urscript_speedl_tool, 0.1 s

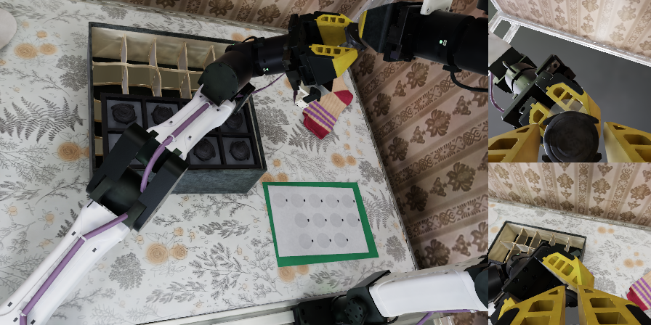R 306 299 422, -38 61 70, 89 3 46, 6. L 300 335 413, 67 -72 -17, 22 -3 97, 40. Camera 723, 33 82 46, 93 -38 0

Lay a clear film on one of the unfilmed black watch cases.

speedl(in_tool([0.000, 0.000, 0.000, 0.00, 0.00, 0.00]), a=5) # right
rq_move(255) # right
speedl(in_tool([0.000, 0.000, 0.000, 0.00, 0.00, 0.00]), a=5) # left
rq_move(183) # left
